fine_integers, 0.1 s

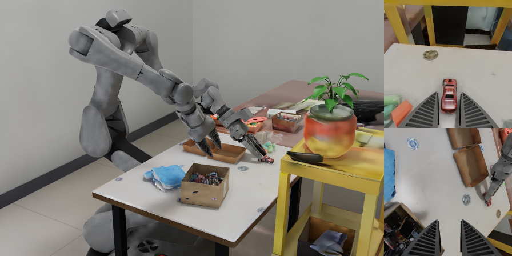R 494 -184 139, 23 52 -82, 49 66 56, 36. L 625 86 31, 73 -9 -68, -13 -99 0, 37. Camera 965 -1730 818, -32 88 -34, 94 34 0
49389,-18421,13917,8649,27978,9141,3646,62540,8605,3058,28292,-1803,12400,3678

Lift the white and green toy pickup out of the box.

49679,-20096,13352,11135,27436,8487,3711,61030,8627,5127,28090,-1777,12713,3801
